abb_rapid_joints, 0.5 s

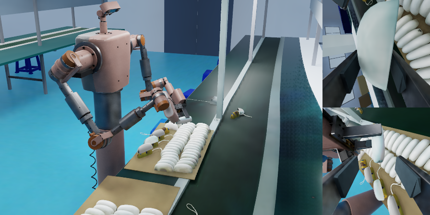R joints 132 -81 -103 -90 65 100 7, 447 -89 231, 9 75 -65, 53 -59 -61, 52. L joints -99 -91 151 -114 11 61 71, 481 -17 191, 61 -62 -49, -35 34 -87, 38. Camera 943 -1677 883, -32 88 -34, 94 34 0
T_ROB_R: MoveAbsJ [132.3,-81.2,-102.9,-89.7,64.5,100.1,7.0], vmax, fine, tool0;
T_ROB_R: g_MoveTo 51.5;
T_ROB_L: MoveAbsJ [-99.0,-90.9,150.6,-113.6,10.5,60.9,70.6], vmax, fine, tool0;
T_ROB_L: g_MoveTo 38.0;

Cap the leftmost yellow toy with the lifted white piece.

T_ROB_R: MoveAbsJ [132.1,-81.4,-103.1,-89.7,64.3,99.9,6.9], vmax, fine, tool0;
T_ROB_R: g_MoveTo 51.6;
T_ROB_L: MoveAbsJ [-97.4,-92.1,151.5,-114.0,12.0,59.2,71.0], vmax, fine, tool0;
T_ROB_L: g_MoveTo 0.0;
